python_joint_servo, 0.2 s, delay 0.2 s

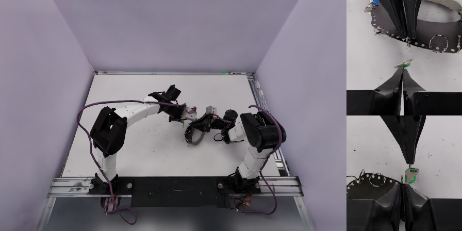R joints 8 108 27 74 -72 -6, 294 -98 91, 16 99 -4, 99 -16 -1, 2. L joints -40 114 87 -35 34 61, 315 -43 96, -6 -67 -74, -95 27 -16, 3. Camera -110 11 854, 52 -1 -86, -1 -100 0
right.servo_j([0.145, 1.890, 0.467, 1.298, -1.261, -0.110])
right.gripper.move(0.002)
left.servo_j([-0.690, 1.987, 1.523, -0.619, 0.594, 1.060])
left.gripper.move(0.003)

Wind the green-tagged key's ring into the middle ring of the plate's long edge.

right.gripper.move(0.000)
left.servo_j([-0.691, 1.993, 1.510, -0.607, 0.614, 1.044])
left.gripper.move(0.000)
